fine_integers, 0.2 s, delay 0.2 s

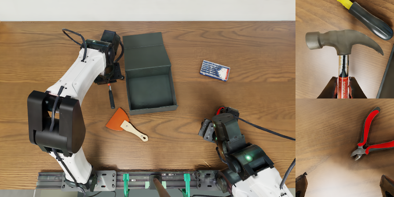R 195 -219 91, 53 -6 -84, -29 -95 -12, 77. L 383 194 94, 10 13 -99, 23 -97 -10, 10. Camera 64 34 789, 33 0 -94, 0 -100 0
19458,-21885,9086,-29466,4844,-8686,7709,38279,19366,9397,-29991,-3464,-1698,961

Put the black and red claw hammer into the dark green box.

21154,-22852,10343,-28999,10185,-6878,6954,38628,11641,13688,-30958,2182,-2284,0
